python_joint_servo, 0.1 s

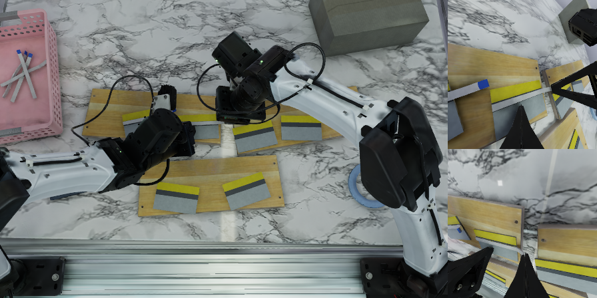R joints 44 133 107 -52 -15 43, 332 -30 39, -2 32 -95, 3 -95 -32, 1. L joints -51 111 52 15 -7 -52, 309 50 29, 55 -48 -69, -11 -85 51, 0. Camera 8 -10 849, 30 -1 -95, 0 -100 1
right.servo_j([0.760, 2.317, 1.859, -0.903, -0.260, 0.750])
right.gripper.move(0.001)
left.servo_j([-0.890, 1.937, 0.909, 0.258, -0.118, -0.905])
left.gripper.move(0.000)

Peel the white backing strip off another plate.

right.servo_j([0.786, 2.295, 1.869, -0.862, -0.274, 0.849])
right.gripper.move(0.000)
left.servo_j([-0.889, 1.934, 0.913, 0.227, -0.109, -0.900])
